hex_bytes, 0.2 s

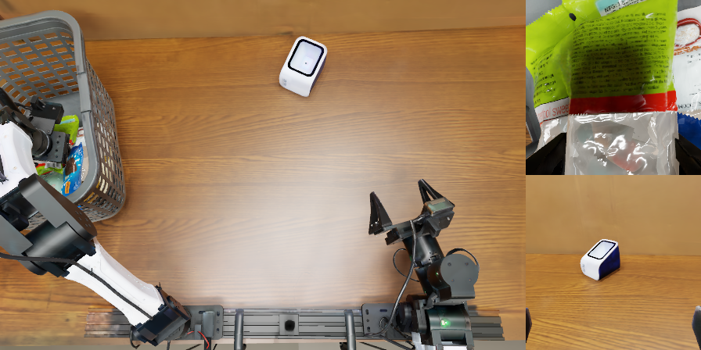R 240 718 210, -27 3 96, 96 10 27, 102. L -525 818 349, -22 94 25, 97 24 -4, 60. Camera 904, -3 95 33, 100 3 0

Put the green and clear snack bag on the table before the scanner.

80080080080080080001682B7FA7188197F8801781
